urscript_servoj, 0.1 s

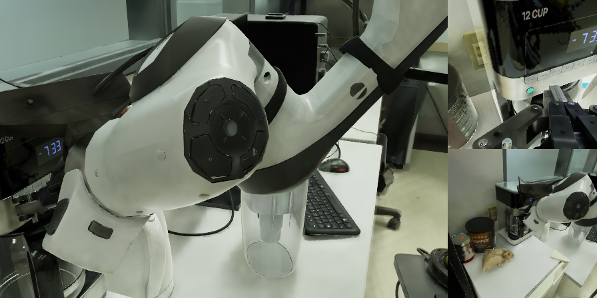R joints 39 20 -25 -114 -87 144 -56, 715 87 262, 73 -49 -47, -56 -83 0, 0. Camera 427 524 522, 15 -92 -38, -99 -16 0
servoj([0.6769, 0.3407, -0.4426, -1.9835, -1.5248, 2.5219, -0.9712])
rq_move(255)

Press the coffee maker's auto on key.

servoj([0.6700, 0.3584, -0.4417, -1.9616, -1.5045, 2.5104, -0.9852])
rq_move(254)
